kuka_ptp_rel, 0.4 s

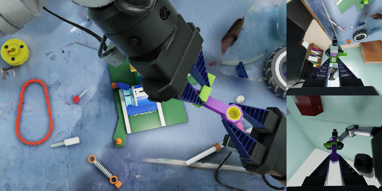R joints 111 -134 -56 -120 125 92 -95, 270 -160 321, 43 78 45, -89 46 4, 30. L joints -110 43 -62 -77 136 81 -43, 297 -109 348, -32 -53 -79, 90 -43 -8, 26. Camera 155 -2 858, 27 -3 -96, -1 -100 3

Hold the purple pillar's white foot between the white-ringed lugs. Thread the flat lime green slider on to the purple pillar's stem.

R: PTP_REL {A1 0.00, A2 0.00, A3 0.00, A4 0.00, A5 -0.08, A6 0.00, A7 -0.01}
R: GRIP(0.0)
L: PTP_REL {A1 -0.44, A2 0.47, A3 0.36, A4 1.08, A5 0.55, A6 1.51, A7 0.40}
L: GRIP(40.1)
